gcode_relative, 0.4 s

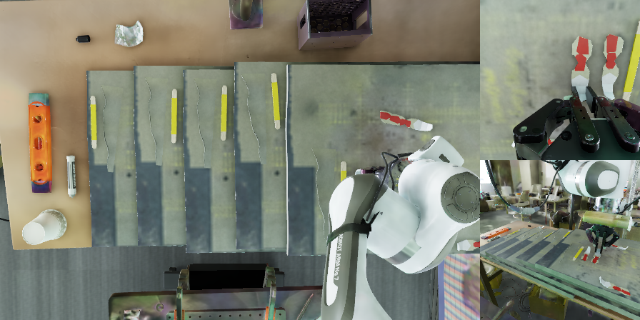R 535 -306 125, 1 0 -100, -2 100 0, 18. Camera 614 9 1046, -6 -1 -100, 2 -100 1

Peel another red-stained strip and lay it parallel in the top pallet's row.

G91 G1 X3.0 Y-0.7 Z1.7 A-0.1 B-0.5 C0.1 S31.6
